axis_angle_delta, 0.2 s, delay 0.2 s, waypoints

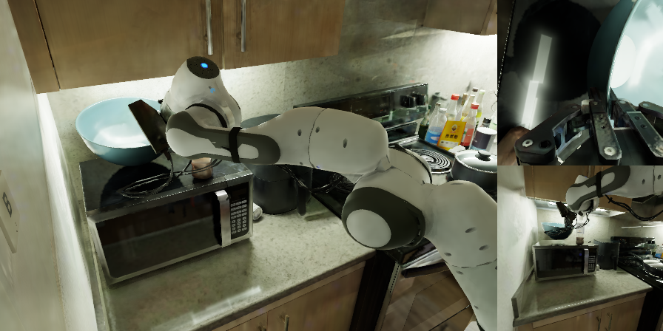R 880 212 393, 65 8 -76, 75 9 65, 12. Camera 45 566 827, 67 -55 -50, -63 -77 0

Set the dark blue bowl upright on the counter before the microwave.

position: -9.8 5.4 2.0; rotation: -0.15 0.69 0.71 5.4; gripper: 0.0
